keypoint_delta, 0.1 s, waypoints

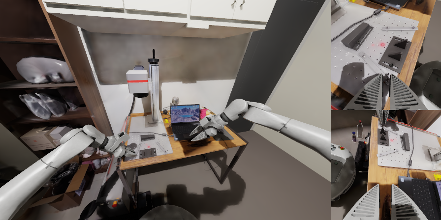R 190 496 478, -55 82 19, -16 -33 93, 27. L -222 599 425, 41 85 33, 61 2 -80, 16. Base. Camera 656, 0 50 87, 100 0 0

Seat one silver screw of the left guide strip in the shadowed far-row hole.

R500500499499498507501501498 L501501502499500501504501494 B500500501
